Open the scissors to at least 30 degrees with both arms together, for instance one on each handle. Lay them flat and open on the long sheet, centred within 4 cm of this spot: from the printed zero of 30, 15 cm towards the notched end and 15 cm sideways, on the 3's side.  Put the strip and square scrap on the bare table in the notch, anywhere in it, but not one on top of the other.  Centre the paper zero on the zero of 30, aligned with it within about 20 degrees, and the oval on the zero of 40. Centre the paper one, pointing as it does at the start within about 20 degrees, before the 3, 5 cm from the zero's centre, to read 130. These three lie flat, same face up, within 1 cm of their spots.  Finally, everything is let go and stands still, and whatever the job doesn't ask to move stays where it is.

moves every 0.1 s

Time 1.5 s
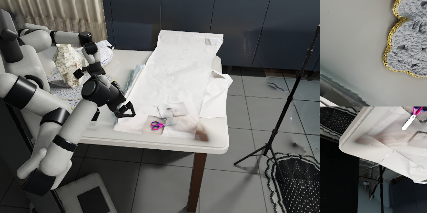C543 R475671428549583527452499588089e420667352 L424721524501600498451502587089e343663547

L504497500500499500483
L508494501501498500483
L520487502501496500491
L530481504502493500500e525490505
L545474503502491499500e537490505
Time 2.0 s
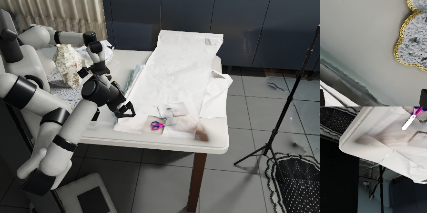C543 R475671428549583527452499588089e420667352 L431718522498600496446502584071e350663547

L556467506504489498500
L565468505503485498500
L567472501502483499500e555478497
L570476503503478499500e556479492
L572477503503474497500
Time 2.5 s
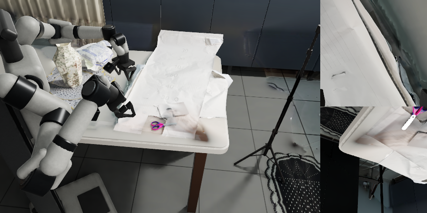C543 R475671428549583527452499588089e420667352 L462707525498600499422499562071e375657546

L570482500501475497500
L566490498500477499500e554491477
L555495498501480500500
L549491497501483498500
L535492497500489498500
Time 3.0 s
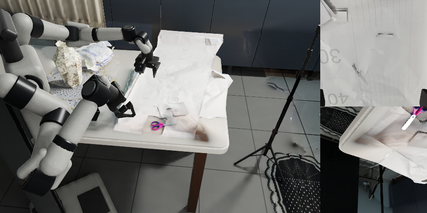C543 R475671428549583527452499588089e420667352 L489705525498600499405499532071e397655537

L524493501500492499500e520480487
L512495502501495499500e510480494
L506493504501497499500
L503494502
L502496501
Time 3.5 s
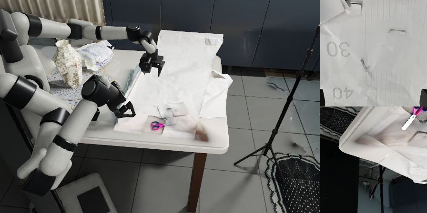C543 R475671428549583527452499588089e420667352 L493705525498600500404498526071e402651534

L502496501
L502496501
L501496501
L501497501
hold
hold
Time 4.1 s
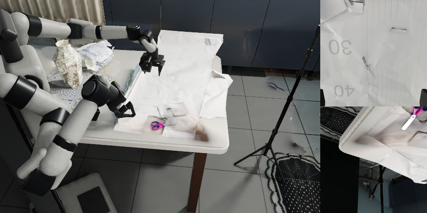C543 R475671428549583527452499588089e420667352 L493704525499600499403499526071e402650534

hold
hold
L499503501500497500460
L498505500500494500460
L496511500499487500466
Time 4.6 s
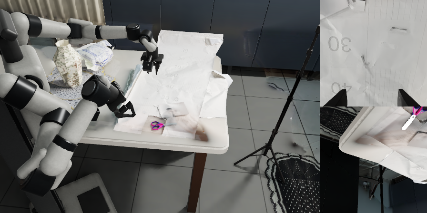C543 R475671428549583527452499588089e420667352 L494704526500600499402500518031e402650534

L494517500498481500487e494491503
L490526502496472500500e493493504
L490524506497466500500
L493518508497468498500
L492520499497473499500
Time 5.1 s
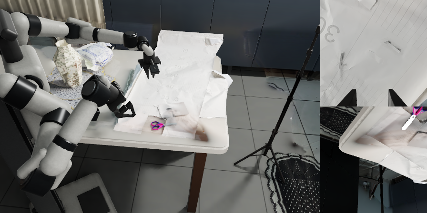C543 R475671428549583527452499588089e420667352 L490713528504600494406502466023e399651535

L491523497497479500500e499507499
L493519499498483500500e500505499
L493519500498481499500
L493523502498475497500
L489531499496470497500
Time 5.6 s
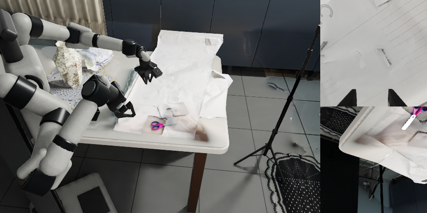C543 R475671428549583527452499588089e420667352 L487723529510599494428503431023e398657534

L488533497496466498500
L491526496497469498500
L495520493497475498500
L497518494497485498500
L496520496498493499500
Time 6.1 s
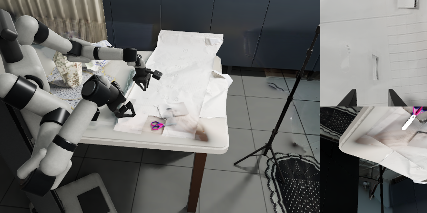C543 R475671428549583527452499588089e420667352 L483733529516599495465501406023e398672530

L497521498
L500519498
L502511498
L501506500
L501503501
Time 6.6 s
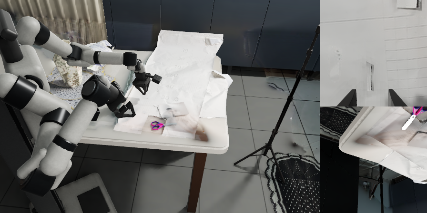C543 R475671428549583527452499588089e420667352 L483738528516599494466500406023e398676528

L501502501
hold
hold
hold
hold
hold
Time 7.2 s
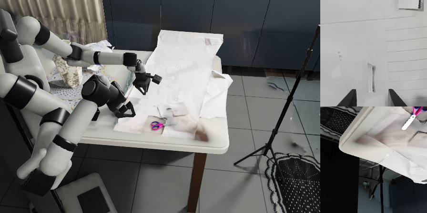C543 R475671428549583527452499588089e420667352 L483738529516598495466501406023e398677528

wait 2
L501502500
L501504500500499500500
L500505500
L500505500500498500500
L500503500
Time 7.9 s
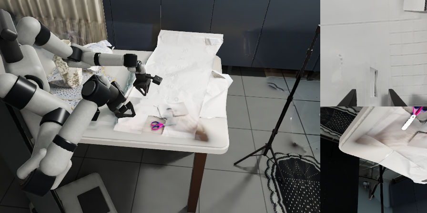C543 R475671428549583527452499588089e420667352 L484740529517598495467501405023e398678527

L500503499
L500504499
L500506501
L500504500
L500503500
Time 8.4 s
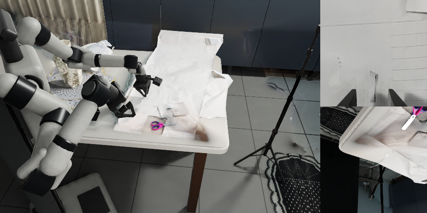C543 R475671428549583527452499588089e420667352 L484742529517598495468501405023e398679526

L500504499
L500505499
L499504499
L500503500
L501504501
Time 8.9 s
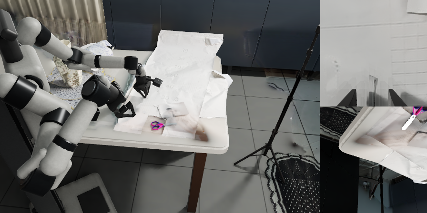C543 R475671428549583527452499588089e420667352 L484744529517598495468501405023e398680525

L500505500
L499504499
L499503499e500497502
L499504500e500497502
L499503500
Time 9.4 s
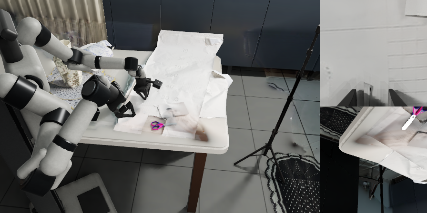C543 R475671428549583527452499588089e420667352 L484746528517598494468500405023e398680525

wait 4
L498501500
L498502500
L498502499
hold
hold
L498502500
L498502500
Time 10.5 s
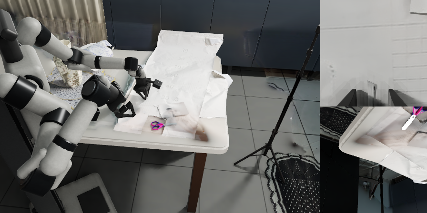C543 R475671428549583527452499588089e420667352 L484747529517598495468501405023e398680525

L498502500
L498502500
L498502500
L499502500
hold
hold
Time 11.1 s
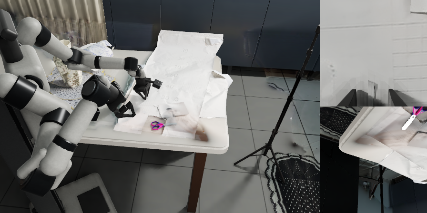C543 R475671428549583527452499588089e420667352 L484747529517598496468501405023e398680525

L500500499500500500477
L500500499500500500477
L500501499500500500489
hold
hold
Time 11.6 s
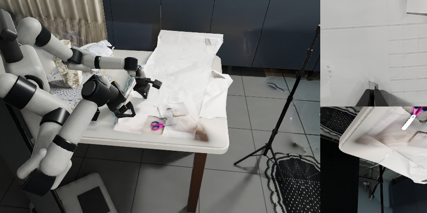C543 R475671428549583527452499588089e420667352 L484747528517598495468501405003e398680526

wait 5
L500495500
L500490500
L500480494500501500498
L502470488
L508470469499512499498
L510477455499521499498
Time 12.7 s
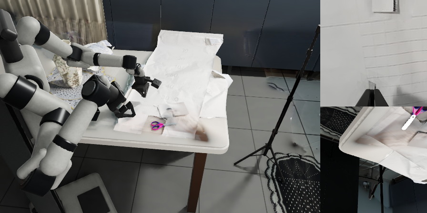C543 R475671428549583527452499588089e420667352 L483740521515599494459501409003e399676527

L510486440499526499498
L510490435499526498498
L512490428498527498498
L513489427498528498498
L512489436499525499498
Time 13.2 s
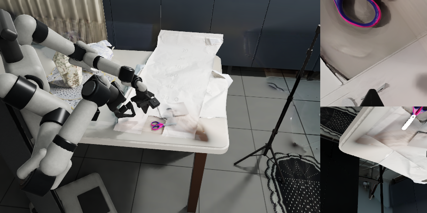C543 R475671428549583527452499588089e420667352 L485739488510598486422498437000e405671522

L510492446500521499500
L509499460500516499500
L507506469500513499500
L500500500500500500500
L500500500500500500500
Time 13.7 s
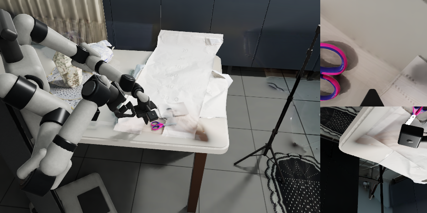C543 R475671428549583527452499588089e420667352 L487741475507599484412499453000e410670516

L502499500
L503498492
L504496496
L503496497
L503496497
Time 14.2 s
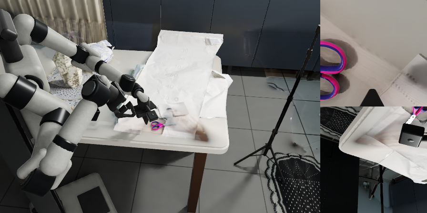C543 R475671428549583527452499588089e420667352 L487741474507598484411499454000e410670516

L503496499
L503497500
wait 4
L500494501
L500489501
L499485504501503500524
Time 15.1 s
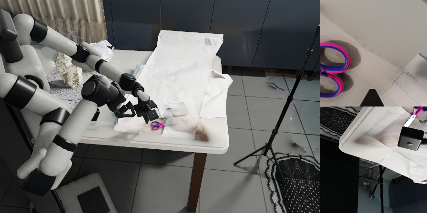C543 R475671428549583527452499588089e420667352 L487738474507599484411499455003e411668517

L498484507501507500524
L497489515503517501519
L494496519505525502500
L494499529508532502500
L495500537509535501500
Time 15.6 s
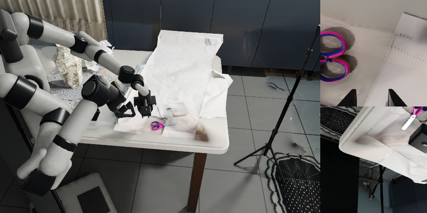C543 R475671428549583527452499588089e420667352 L486734481500599489400500496023e409658523

L495501536509532501500
L495502530508528500500
L495505520505519500500
L496506515503511500500
L497513510502504500500
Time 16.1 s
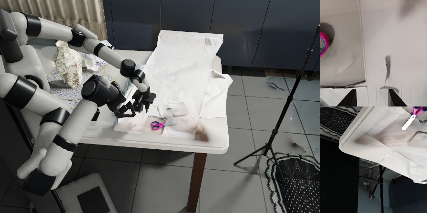C543 R475671428549583527452499588089e420667352 L484735491498600499405499533023e407653527

L498517505
L499513501
L497508497
L499502497
L500502498
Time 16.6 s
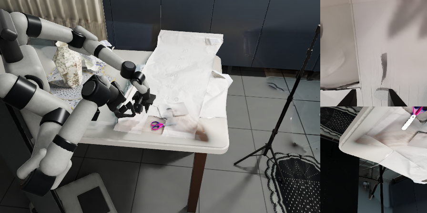C543 R475671428549583527452499588089e420667352 L484739493498600500405498532023e407654526

L500502498
L500502498
L499502499
L499502499
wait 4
L498502501
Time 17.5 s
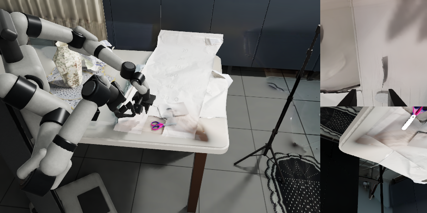C543 R475671428549583527452499588089e420667352 L484739493498600500406499533023e406655526

L497505502500499501500
L494511503500497501500
L493515504501496501500
L494516504501497501500
L498513503
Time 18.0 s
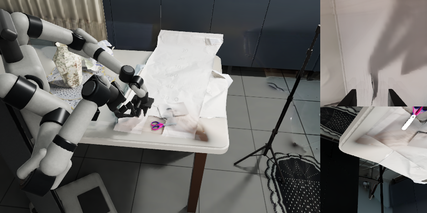C543 R475671428549583527452499588089e420667352 L481745493497600500405497530023e406657526

L500509502
L501506499
L500505500
L499505501
L498503500
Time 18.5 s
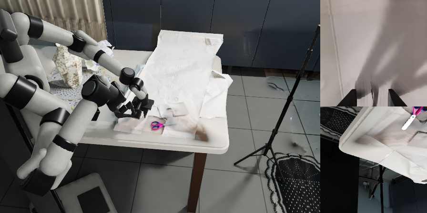C543 R475671428549583527452499588089e420667352 L481748494497600500404497529023e406659525

L499502500
hold
hold
L500501501500500500477
L500501501500500500477
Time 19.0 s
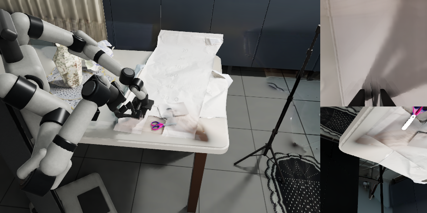C543 R475671428549583527452499588089e420667352 L481748493497600500404497529006e406659525

L499501501500500500489
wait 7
L499497499
L499495500
L501491501
L504486499
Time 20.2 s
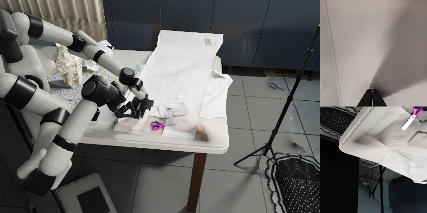C543 R475671428549583527452499588089e420667352 L481748493497600500405497530001e406659525

L512487495
L519490492500499498499
L522494488
L521496488
L515501491
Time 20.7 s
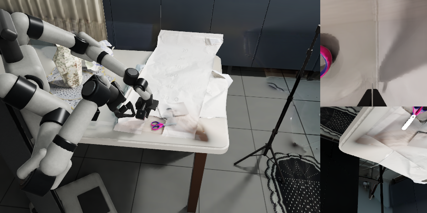C543 R475671428549583527452499588089e420667352 L488746490499600500404498529001e410659521

L510503494
L505505497
L504505499
L504502500
L505498499
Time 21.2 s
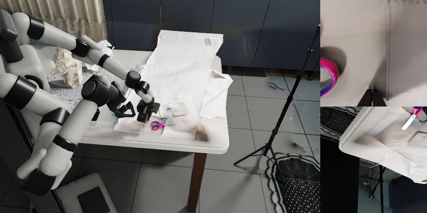C543 R475671428549583527452499588089e420667352 L489749489497600501404497529001e412661518

L504497499499500498514
L503497500499500498513
L503497500499500499511
L503497500
L503497500
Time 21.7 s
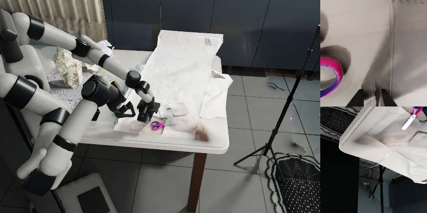C543 R475671428549583527452499588089e420667352 L489749489498600500404499529013e412661518

L502498499
L501498500
L501498500
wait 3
L502501500
L503502499
L505501498
L506501497
L504501497
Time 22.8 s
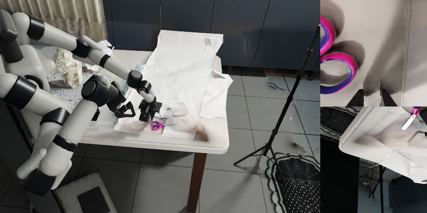C543 R475671428549583527452499588089e420667352 L492748488499600499404500529013e413661517

L500502498
L498502499
L498502500
L499502500
L499502500
L499502500
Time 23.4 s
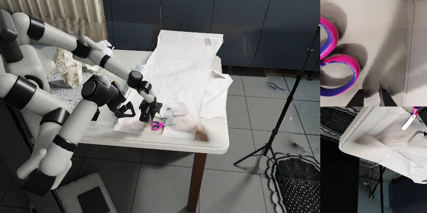C543 R475671428549583527452499588089e420667352 L492748488499600499404500529013e413661517

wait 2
L496500501
L492499503
L490499504
L490499505
L494497504
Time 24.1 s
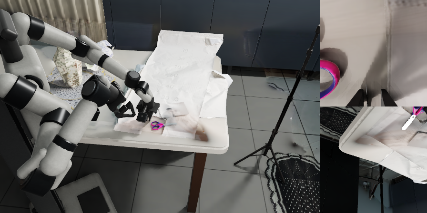C543 R475671428549583527452499588089e420667352 L489749488499600499405500530013e411661519

L497496503
L498492503
L498488502
L499485501
L499485502
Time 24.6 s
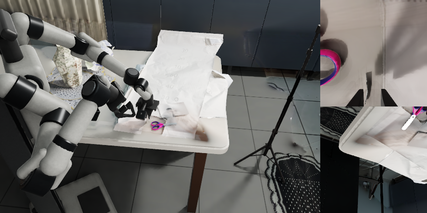C543 R475671428549583527452499588089e420667352 L488744489499600499405500530013e410659521

L499485503500496500512
L499484505499493500512
L499487504497484499508
L500491504496476499500
L499494504493469498500
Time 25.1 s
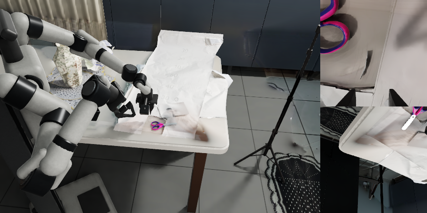C543 R475671428549583527452499588089e420667352 L488739491501600495400501503024e408659524

L498496502492465497500
L497497504491462497500
L497497504491461498500
L496498504492463498500
L494500503492465498500e489537495
